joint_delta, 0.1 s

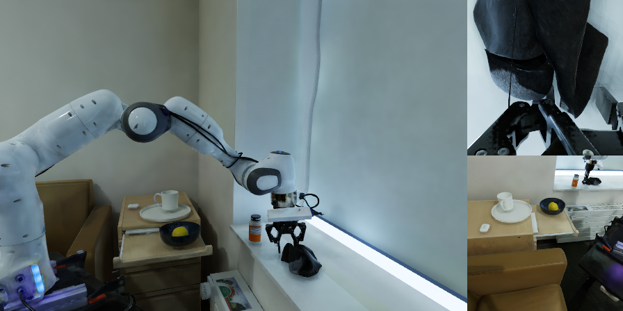R joints -32 57 -3 -72 3 136 -69, 639 -431 87, 8 -5 -100, -51 86 -9, 46. Camera -217 -859 547, 78 61 -13, 61 -79 -1

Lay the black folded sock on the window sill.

R499497499501499499500499
